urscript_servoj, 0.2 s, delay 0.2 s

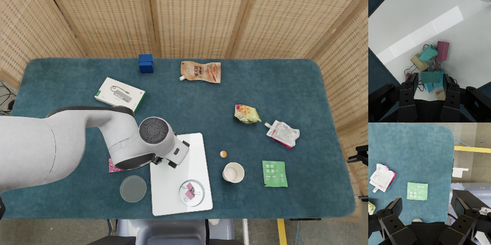R joints -27 -31 -10 -146 -6 115 7, 299 -485 302, 0 0 -100, -100 -8 0, 85. L joints 29 24 -49 -143 50 158 12, 418 30 40, 9 -4 -100, -86 51 -10, 41. Camera 218 -25 869, 36 -1 -93, 3 -100 2
servoj([-0.4796, -0.5369, -0.1755, -2.5447, -0.0961, 2.0090, 0.1179]) # right
rq_move(0) # right
servoj([0.5042, 0.4180, -0.8612, -2.4981, 0.8778, 2.7499, 0.2032]) # left
rq_move(132) # left

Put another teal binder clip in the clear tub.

servoj([0.5076, 0.4171, -0.8579, -2.5073, 0.8942, 2.7780, 0.1819]) # left
rq_move(255) # left
